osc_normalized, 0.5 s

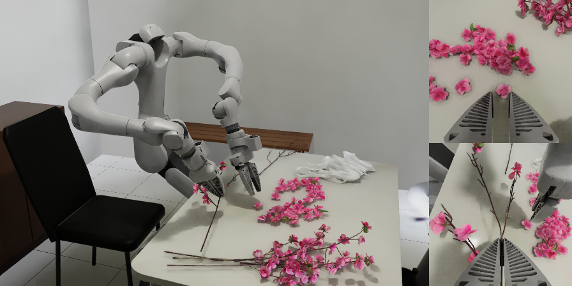R 421 -308 79, 33 46 -82, 92 4 39, 5. L 529 -216 70, 41 -14 -90, -32 -95 0, 34. Camera 908 -1736 831, -32 88 -34, 94 34 0

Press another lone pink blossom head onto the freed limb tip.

[0.001, -0.003, 0.007, 0.002, -0.002, 0.000, 0.94, 0.003, -0.019, -0.037, 0.013, 0.025, 0.053, 0.44]
